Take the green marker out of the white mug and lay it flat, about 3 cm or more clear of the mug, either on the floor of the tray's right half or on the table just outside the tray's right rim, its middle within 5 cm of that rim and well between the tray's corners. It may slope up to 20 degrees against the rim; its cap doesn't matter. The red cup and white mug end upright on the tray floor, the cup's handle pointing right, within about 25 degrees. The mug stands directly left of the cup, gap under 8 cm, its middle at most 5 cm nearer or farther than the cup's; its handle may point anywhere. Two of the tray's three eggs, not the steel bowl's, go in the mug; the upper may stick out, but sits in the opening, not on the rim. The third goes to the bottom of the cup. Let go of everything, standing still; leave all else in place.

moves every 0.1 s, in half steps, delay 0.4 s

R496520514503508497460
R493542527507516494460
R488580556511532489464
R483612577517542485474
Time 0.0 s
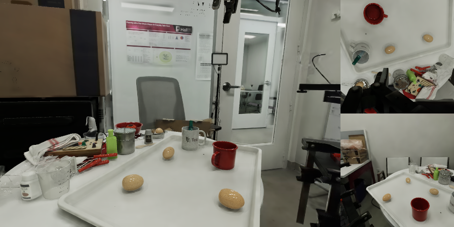C510 R537453407478597488440477424088e635375327

R478638595522552483483
R475650602525556482492
R473654606526558485500
R473652606527558487500
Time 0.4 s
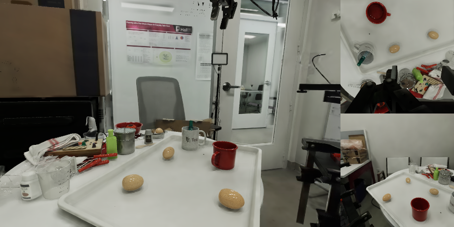C510 R537457410478597490435478427065e633375328

R472650608527560492500
R471648609530560495500
R469646611531558498500
R467644614533558499500
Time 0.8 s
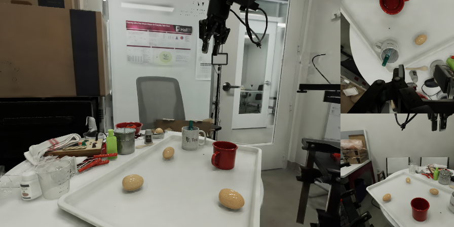C510 R533481425487599508415493449048e619377336

R465646615532556501500
R460648616533552503500
R461650609533546505500
R462650606533540505500
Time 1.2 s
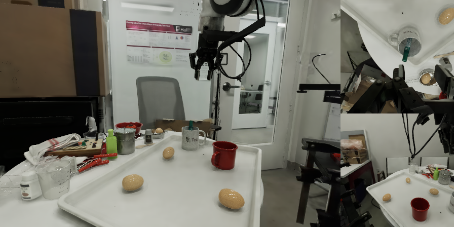C510 R531504439495597524403501476048e603384347

R469630585525528502500
R472608566519516501500
R478564547513508501500
R482526533508504501500
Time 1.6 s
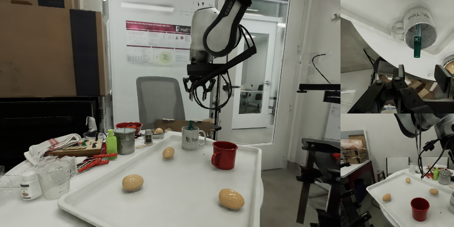C510 R529523451502593536400502500048e587395354

R485500524506502502500
R489488517
R493490512
R494494508
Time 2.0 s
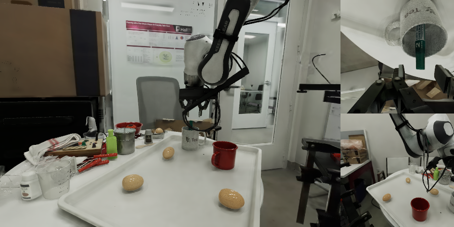C510 R527543459506590544401501512048e572411358

R496496505
R497498503
hold
hold
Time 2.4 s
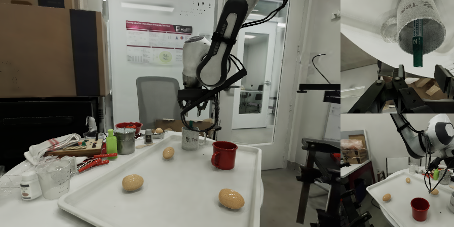C510 R525542462506589545401500513048e571413359

hold
R494528524502502501500
R491554546502506501500
R496574550
R501584548
R499566532
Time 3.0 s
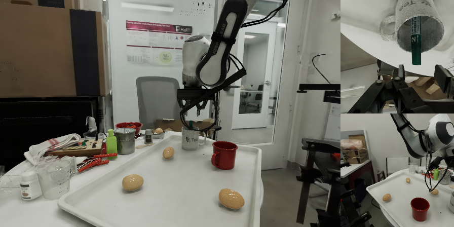C510 R525542462506589546401500513048e571414359

R494542519
R490518509
R488506504
R493500501
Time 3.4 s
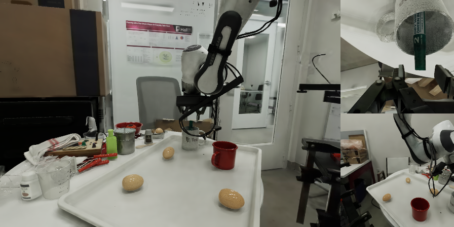C510 R526550468508588547401500515048e569421363

hold
R505502498
R506502496
R504502495
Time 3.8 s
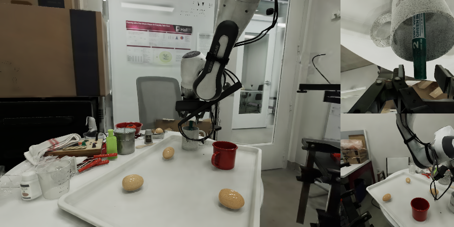C510 R525553470507588547401499516048e568425365

R504500495
R504500495
R503500497
R503500497
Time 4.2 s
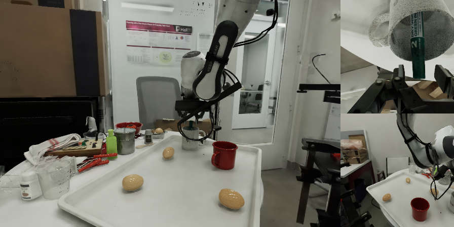C510 R525554470506588546401498516048e568425365

R503500497
R503500497
R503500497
R503500497
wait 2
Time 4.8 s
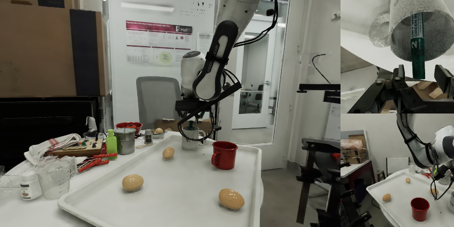C510 R525554470506588546401499516048e568425365

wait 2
R501498498499500497460
R501498498499500497460
R498496499500500500460
R498496499500500500464
R497496501500500500474
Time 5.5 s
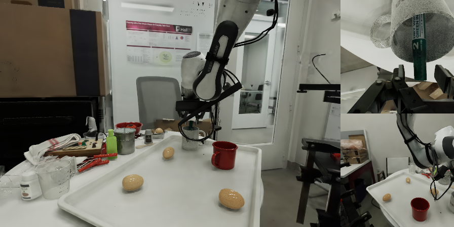C510 R525554470507589546401499516047e568425365

R497496501500500500480
R497496501500500500480
R497496501500500500480
hold
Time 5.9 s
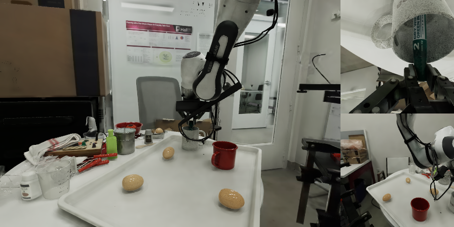C510 R525554469507589546401500516020e568425365

hold
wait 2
R500468504
R501434509
R503384514
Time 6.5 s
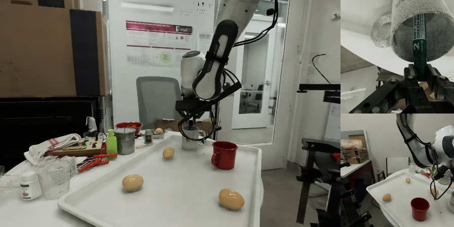C510 R525554469507589546401500516020e568424365

R507348518
R524350504490496498490
R542370487481494494490
R569430453459484489490
R588478430443476487490
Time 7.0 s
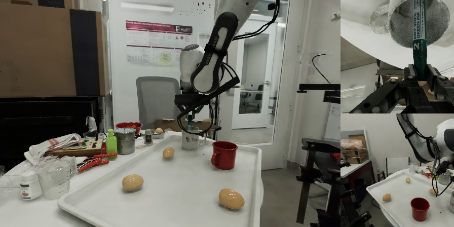C510 R524545472507588546401500515020e570420364

R605534410427466487490
R615568401420462488490
R616594399417460491490
R611608401418460494490
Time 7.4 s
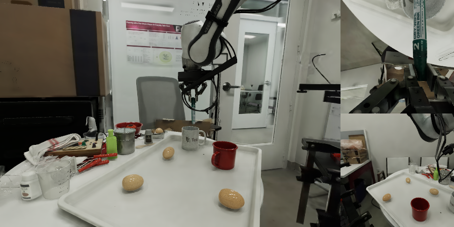C510 R529526470510593536401507511020e579408364

R599626414425464499490
R589642427430468501490
R572664448443476502490
R559678464451480503490
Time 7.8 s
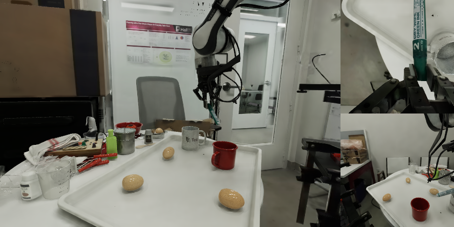C510 R543532456514599501401514490020e590404370

R537674485469488502490
R519662501482494501490
R507630514492500499490
R500602520
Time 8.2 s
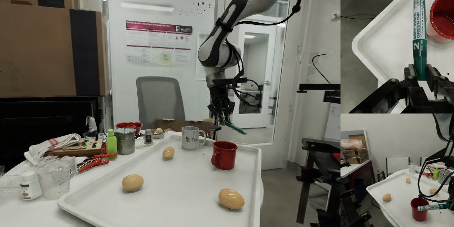C510 R560551439517591463406504466020e594413381

R501568524
R503542523503504497490
R506528522503504497490
R507520518503504497490
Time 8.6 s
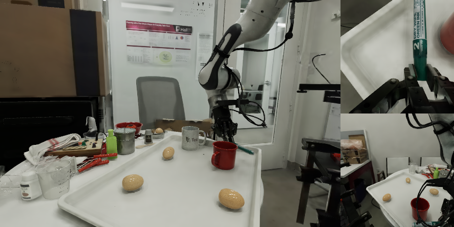C510 R563571435518586453408498461020e592429389

R511520515503506497490
R512522514503506497490
R512522512504506495490
R509520510503504497490
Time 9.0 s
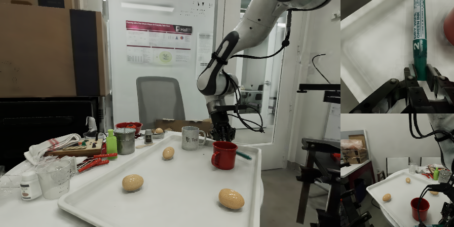C510 R562575436518586453408497460020e591434391

R505514509503504497490
R500506506
R498502506
R498498504
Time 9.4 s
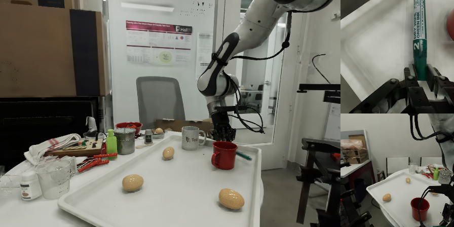C510 R563577437518586452408498461020e592435391

hold
hold
hold
R502498496
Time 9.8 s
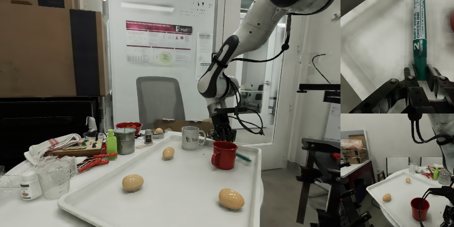C510 R564578438518586452407499463020e592437392

R502498496
R503498497
R503498497
R503498497
R503498497
R503498497
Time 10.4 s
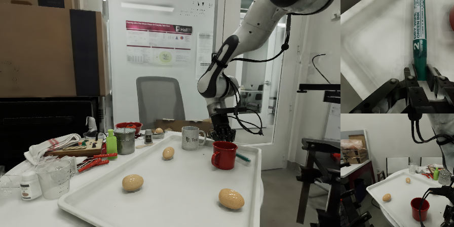C510 R563578438518587453407499463020e592436392

R503496497
R501496498
R501496498
R500494500
R500494500
R500496500
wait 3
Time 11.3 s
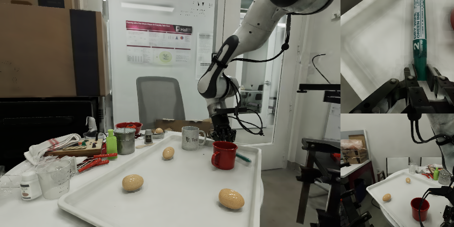C510 R564578438518587453407499463020e591436391

hold
R500500500500500500517
R500500500500500500517
R500500500500500500517
R500500500500500500509
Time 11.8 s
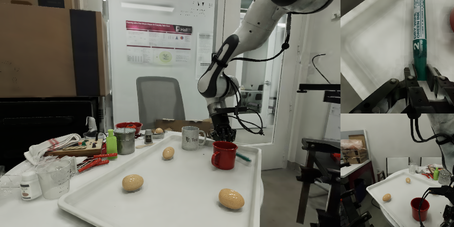C510 R564578438518587453407499463020e592436391

hold
hold
hold
hold
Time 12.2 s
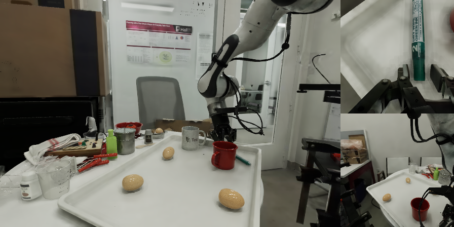C510 R564578438518587453407499463037e592436391

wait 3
R499472502
R499442502500498500500
R480410517505486509500
R462388529508474516500
R433378546514454528500
R412380559519438536500
R397392570526426541500
R391406578531420541500
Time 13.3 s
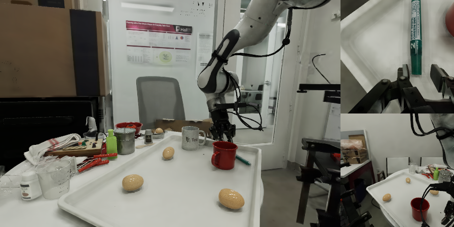C510 R562571440517588456408498461037e592431390

R392420583533416535500
R392432587534414532500
R404458579531424524500
R415482573526432520500
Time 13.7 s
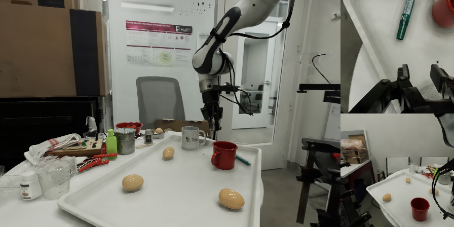C510 R550555449513594469421491440037e593422386

R443516554517454511500
R466544540510470506500
R481550531505482504500
R487544525503490503500
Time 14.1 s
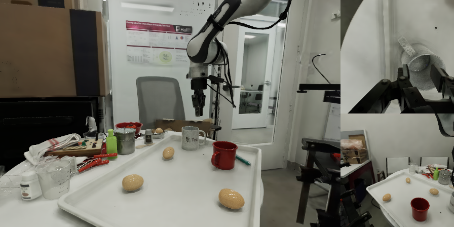C510 R532542462504600493456495410037e592417383

R490530524501492503500
R490518524501494503500
R490512524501494503500
R491512522
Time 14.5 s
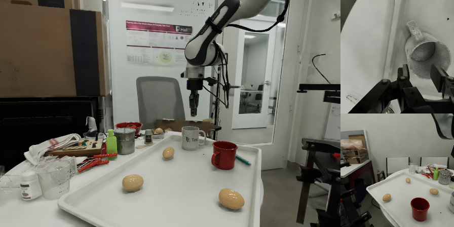C510 R528544464501600499470499405037e591419383

R494512519
R496510514
R498506510
R498502504
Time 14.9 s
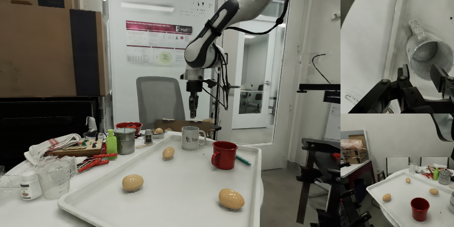C510 R527545465501600499471499404037e591420384

hold
R500496496
R499494493
R500496494
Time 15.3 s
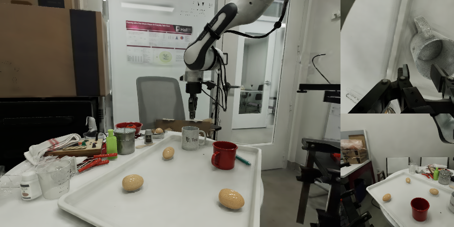C510 R526547468500600500473500404037e590423385

R502496494
R504496495
R504496495
R504496495
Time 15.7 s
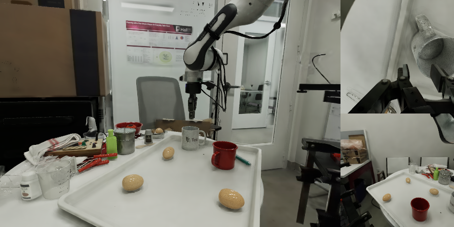C510 R526547468500600500473500404037e590424386

R502496494
R502496494
R502496494
R502496496
R502496496
R502496496
R502498496
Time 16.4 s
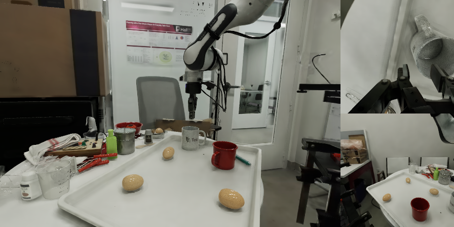C510 R526547468500600499473499404037e590424386

hold
R502500496
R502502496
hold
hold
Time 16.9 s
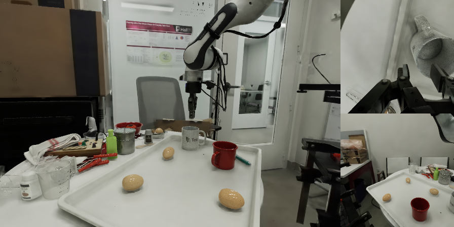C510 R526547468500600499473499404037e590423386

hold
R496522505
R492544508
R492566508
R491586511
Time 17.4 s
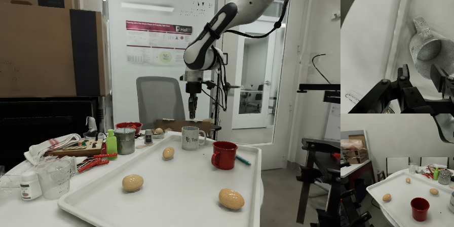C510 R526547467501600499473499404037e590423386

R491590511
R490586513
R489562517506500502500
R486540522506500502500
R485522526506500502500
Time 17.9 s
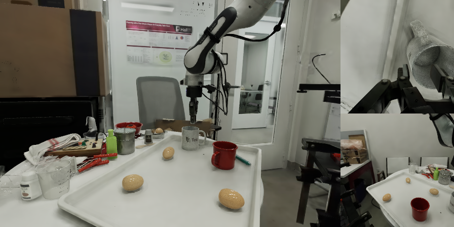C510 R527553465501600497473497404037e590425386

R484514528507500503500
R485514526506500502500
R488516523506500500500
R490518520
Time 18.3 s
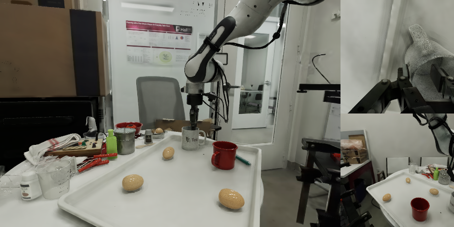C510 R528561464501600496473497404037e589430388

R492516514
R492510508
R496504505
hold
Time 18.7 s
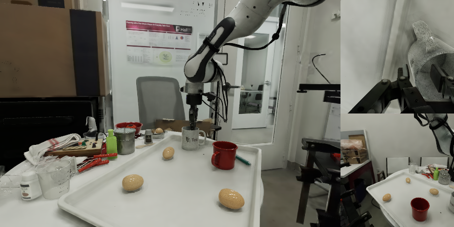C510 R527561466501600498473498404037e589431388

R502496501
R503496497
R504496495
R504496495
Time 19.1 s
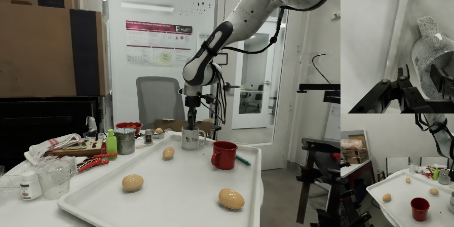C510 R526563467501600499473499404037e588433388

R504496495
R504498495
R504498495
R504498495
R504498495
R504498495
R504498495
R504496495
R503496497
R503494499
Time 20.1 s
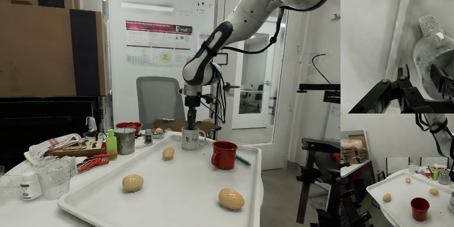C510 R526563467501600500473500404037e587434388

R501494498
R501496498
hold
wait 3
R500500500500500500463
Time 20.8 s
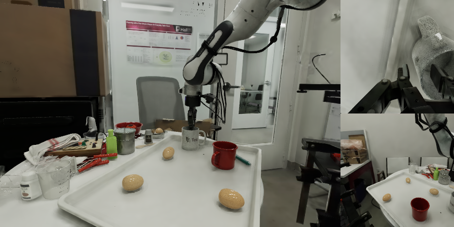C510 R526562467501600499473500404037e588433388

R500500500500500500463
R500500500500500500466
R500500500500500500476
R500500500500500500485
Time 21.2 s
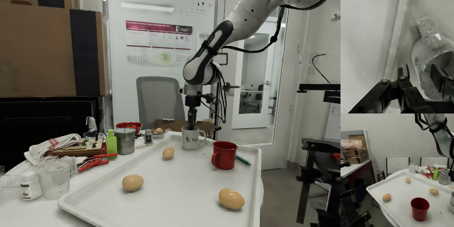C510 R526562467501600499473499404036e588433388

R500500500500500500495
R500500500500500500495
R500500500500500500495
hold
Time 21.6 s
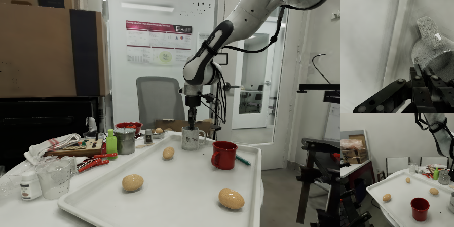C510 R526562467501600499473499404005e588432388

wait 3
R500462496
R499422491
R498388454
R496364416
R495376368
R498394334
R499422315
R501442312
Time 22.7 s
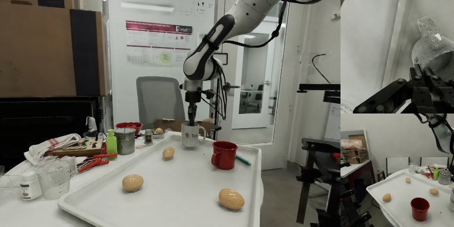C510 R526555466500600500472500404005e589427386

R502460314
R502468319
R499484326505500504495
R497494332505500504495
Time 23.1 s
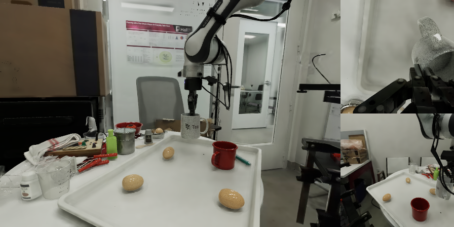C510 R523542444502600498473498404005e590409375

R494528348505500504495
R493556362505500504495
R492588406507500505495
R489610443507500505495
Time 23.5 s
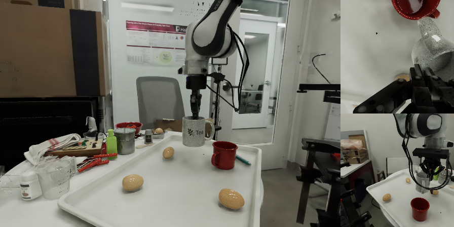C510 R523541416503600497473498404005e591398363

R485604485507500505495
R480590511505500504495
R475558522505500504495
R469528528505498504495
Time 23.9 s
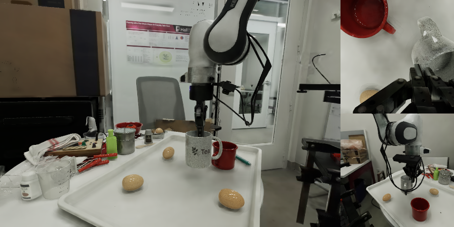C510 R524549393503600497472498404005e588396358

R464508528507498505495
R465500527506498507495
R469502522505498504495
R470502520505498504495
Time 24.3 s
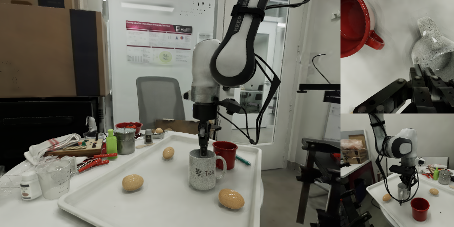C510 R527562389503600497472498404005e582402360

R475504518
R482506512
R491506507
R497504501
